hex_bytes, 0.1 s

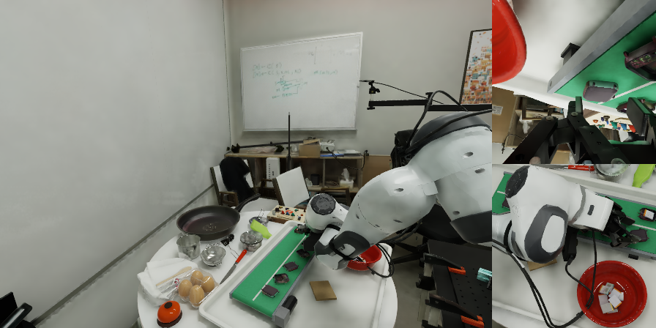R 259 528 911, 13 69 72, -99 6 12, 51. Camera 604, -1 24 97, 100 4 0

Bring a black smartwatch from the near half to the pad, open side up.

8078008088008008006A9
